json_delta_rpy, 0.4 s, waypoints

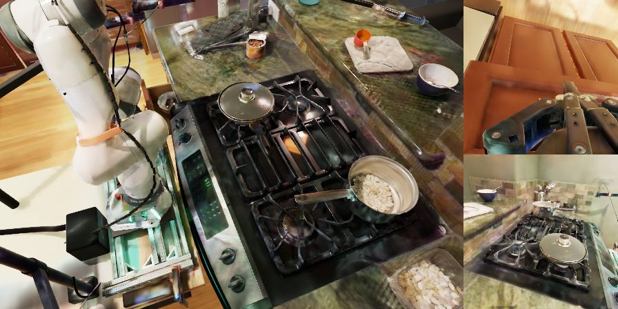R 29 444 -139, 29 13 -95, -28 96 5, 1. Camera 122 -515 840, 18 54 -82, 95 -32 0

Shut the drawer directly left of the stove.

{"arm": {"position": {"x": 79.1, "y": 15.5, "z": 0.0}, "rotation": {"roll": -3.0, "pitch": -13.4, "yaw": 2.6}, "grip": 0.00}}
